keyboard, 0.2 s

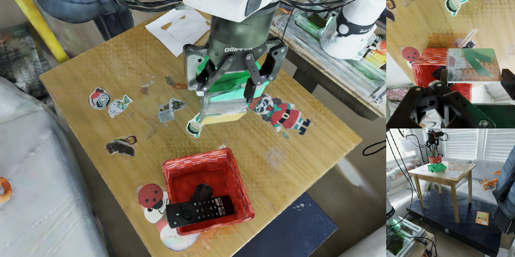R 53 367 237, -4 97 -25, 97 10 20, 70. Camera 548, 0 89 45, 100 0 0

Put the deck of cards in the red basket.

> a10 f15 s35 k3 q1 x40
